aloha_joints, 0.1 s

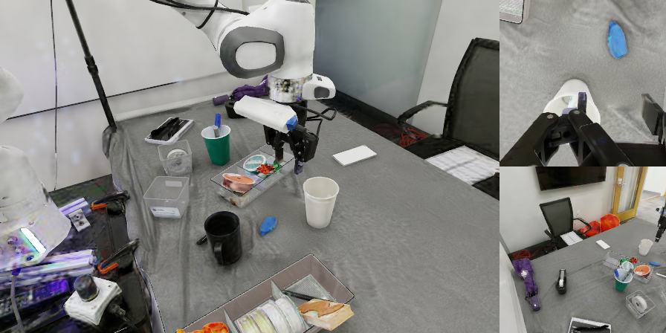R joints -28 21 9 -112 -5 133 -33, 574 -209 195, -2 -2 -100, -26 96 -1, 57. Camera 244 -727 617, 34 75 -57, 89 -45 -6
[-0.493, 0.372, 0.156, -1.959, -0.090, 2.317, -0.579, 0.65]

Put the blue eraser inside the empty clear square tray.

[-0.534, 0.408, 0.184, -2.131, -0.118, 2.526, -0.807, 0.66]
